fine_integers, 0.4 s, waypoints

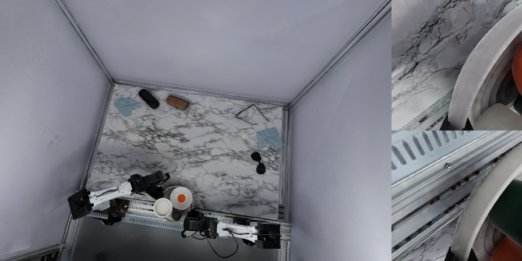R 16 -53 76, 20 45 -87, 33 80 50, 11. L 89 116 80, -22 -44 -87, -34 -80 49, 11. Camera 64 -65 1439, 29 4 -96, 15 -99 1
1617,-5324,7605,5789,28800,7616,1089,8942,11623,8041,25827,-5418,-1763,1112

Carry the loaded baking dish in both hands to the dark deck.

-5807,-5992,7075,5989,28823,7444,0,2163,11008,6891,25803,-5417,-1755,0
